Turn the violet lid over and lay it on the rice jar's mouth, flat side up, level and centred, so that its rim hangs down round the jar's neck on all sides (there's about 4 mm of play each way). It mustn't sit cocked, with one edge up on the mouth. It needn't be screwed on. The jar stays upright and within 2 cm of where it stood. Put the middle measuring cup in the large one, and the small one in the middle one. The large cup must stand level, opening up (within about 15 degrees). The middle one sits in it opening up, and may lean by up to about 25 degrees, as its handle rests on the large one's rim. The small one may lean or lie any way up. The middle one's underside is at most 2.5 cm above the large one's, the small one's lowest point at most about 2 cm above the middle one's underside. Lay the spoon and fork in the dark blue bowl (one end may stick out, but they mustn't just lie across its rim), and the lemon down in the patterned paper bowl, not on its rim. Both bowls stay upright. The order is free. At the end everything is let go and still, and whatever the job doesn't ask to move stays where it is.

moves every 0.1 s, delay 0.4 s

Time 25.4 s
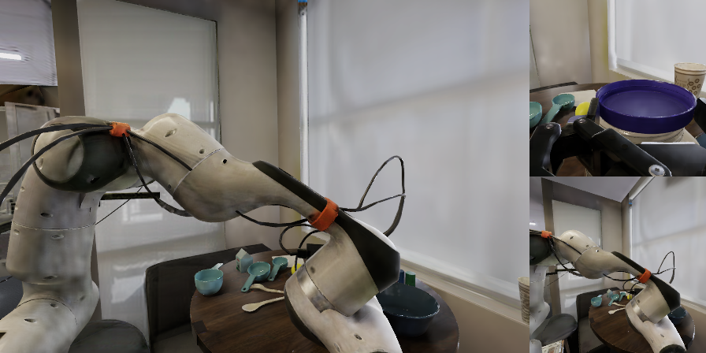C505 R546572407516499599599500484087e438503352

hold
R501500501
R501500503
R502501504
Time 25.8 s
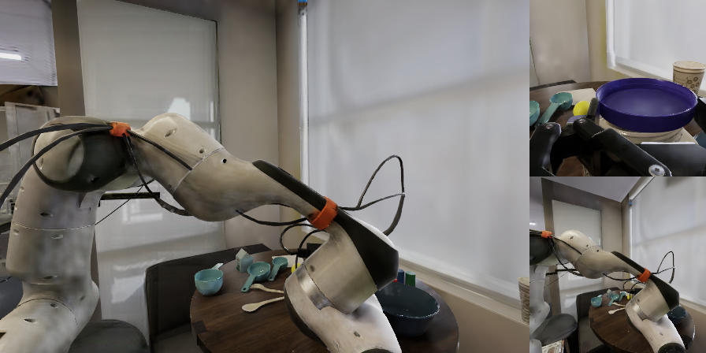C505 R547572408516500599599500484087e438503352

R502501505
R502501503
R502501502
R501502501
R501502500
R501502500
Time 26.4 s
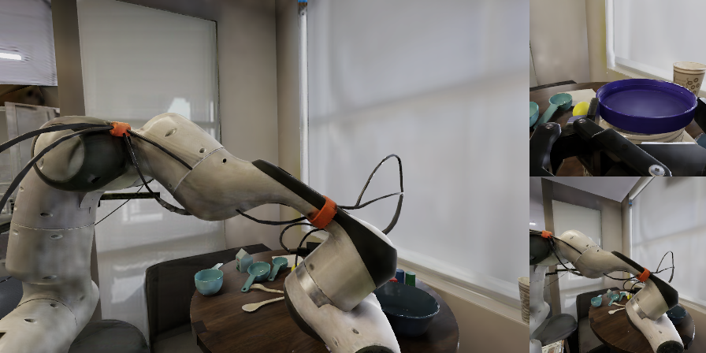C505 R547572409516500599599500484087e437503352

R501502500
R501502500
R501502500
R501502500
R501502500
R501502500
R501502500
R501502500
R502502503
R502502506
R502502506
R502502505
R501502503
R501502503
R501502502
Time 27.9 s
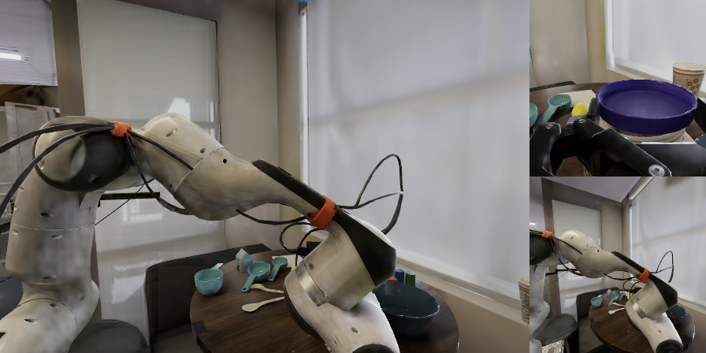C505 R547572410517500599599500483087e437503353

R501502502
R501502502
R501502502
R501502502500500500488
R501502502500500500488
R501502502500500500489
R500502502
R500502502
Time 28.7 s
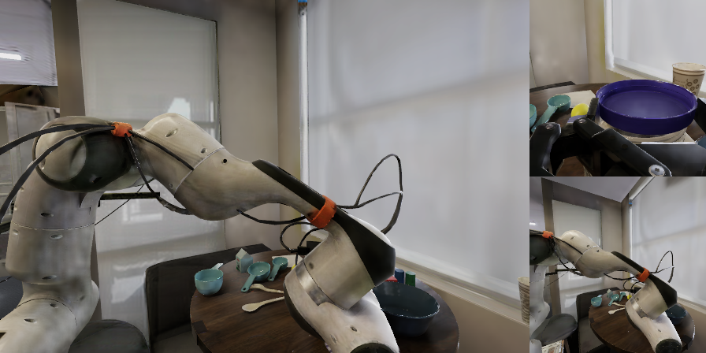C505 R547572410517500599599500483086e437503353

R500502502
R500502501
R500502501
R500502501
R500502501
R500502501
R500502500
R500502500
R500502500
R500502500
R500502500
R500502500
R500493500
R500484500
R500471500498500493490
R500458500497500486490
R498452500494499468490
R496453499491498452490
R493465497488498438490
R492477496486497430490
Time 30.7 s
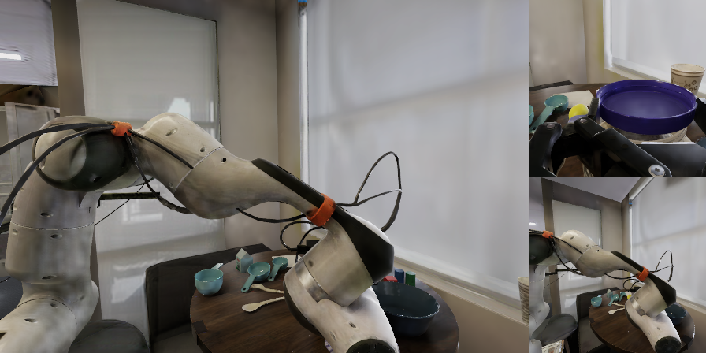C505 R548569411518501598598495482086e436503353

R491487496485496428490
R491492497488496446490
R491494497487496444490
R491493497486495438490
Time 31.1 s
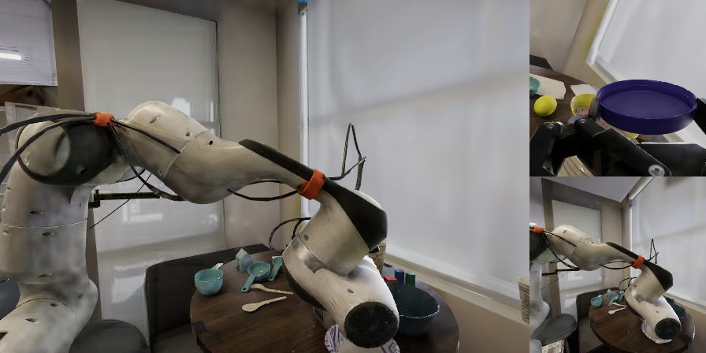C505 R550559411520501598580442485086e432501352

R490492496484494432490
R491491496487495447490
R491490496487494444490
R491490496485494437490
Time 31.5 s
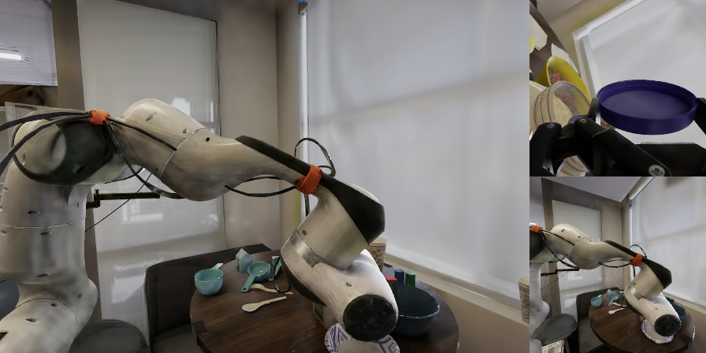C505 R550559411520502598531405496086e431500352

R491494496484493431490
R491495496487494447490
R491499496486493444490
R491506496486492440490
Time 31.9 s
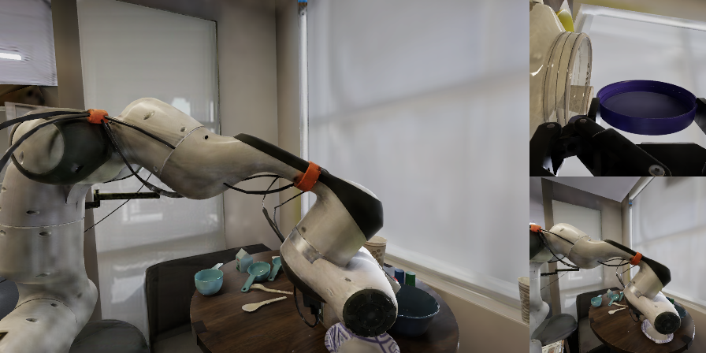C505 R549559411520505598471405510086e430500352

R491514496484491435490
R490520496483491443490
R490524495483491452490
R490518496486492468490
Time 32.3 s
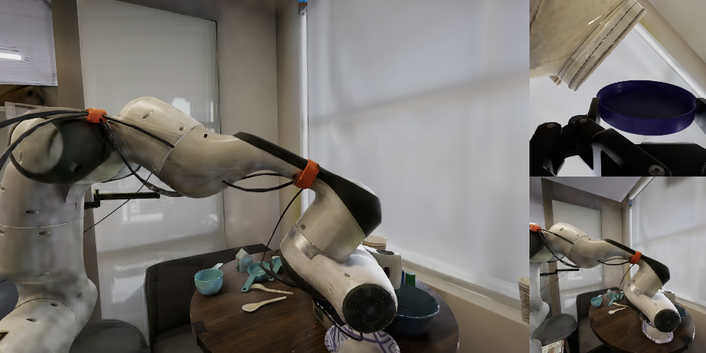C505 R549560411520507598428433519086e430500352

R491511496490494479490
R492504496494495488490
R492501496497496493490
R491499496498496497490
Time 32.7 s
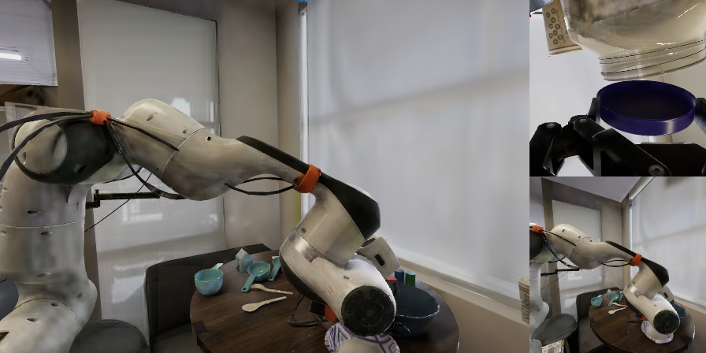C505 R549567411520513597404485522086e430500353

R492499496498497498490
R492497496498497498490
R491497496498497498490
R491496496499497499490
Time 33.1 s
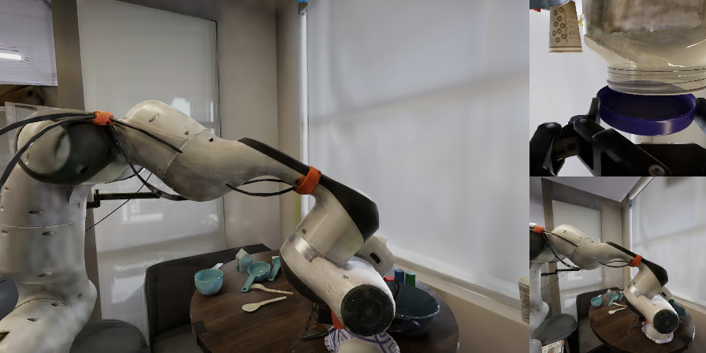C505 R549569411519516597402498520086e431500353

R491496496499497499490
R492495496499497499490
R493494497
R494493499
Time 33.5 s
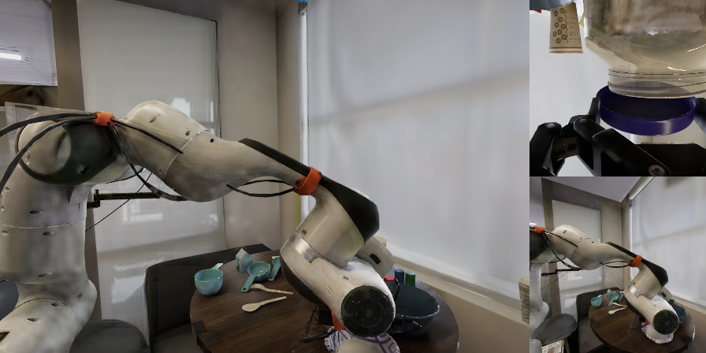C505 R549570411519517597402499520086e431500353

R496494500
R497497500
hold
hold
